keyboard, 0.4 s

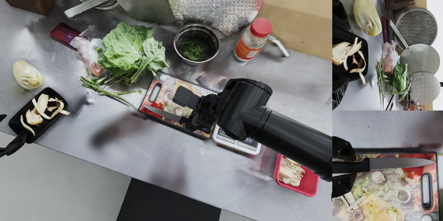R 91 745 188, -24 96 10, 40 0 92, 26. L -533 691 177, 51 28 81, 83 10 -55, 92. Camera 771, 0 95 30, 100 0 0

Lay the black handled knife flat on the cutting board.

R> z14 L> x1
